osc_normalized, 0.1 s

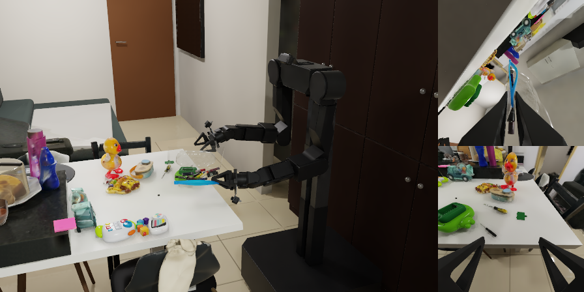R 439 -238 82, 93 -1 -37, -1 -100 1, 99. L 490 138 71, 97 -21 9, 9 72 68, 13. Camera 1034 1684 820, -32 -88 -34, -94 34 0

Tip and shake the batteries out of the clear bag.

[0.000, 0.000, 0.000, 0.000, 0.000, 0.000, -0.98, -0.004, 0.010, 0.002, -0.061, 0.005, -0.009, 1.00]
